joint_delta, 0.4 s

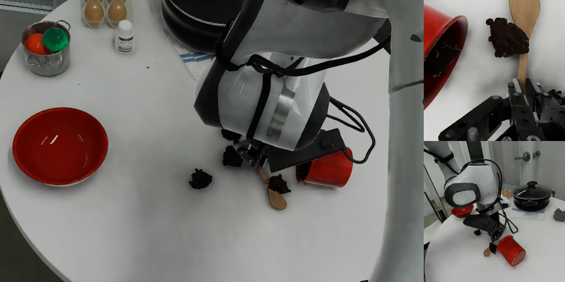R joints -2 60 -3 -112 19 174 -38, 530 -75 18, 1 -1 -100, -28 96 -1, 9. Camera 1 197 862, 55 -18 -81, -10 -98 15

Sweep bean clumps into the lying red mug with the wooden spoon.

R498544466622523405593491
